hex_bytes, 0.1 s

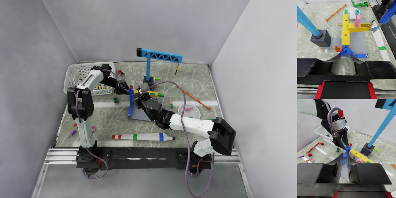R -56 702 436, -55 10 83, 84 2 55, 14. L -114 804 530, 92 37 -11, -12 -1 -99, 32. Camera 952, 2 86 50, 100 -2 0

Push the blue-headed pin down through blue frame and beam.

800800800800800800FFF8027F8807800800800FFF
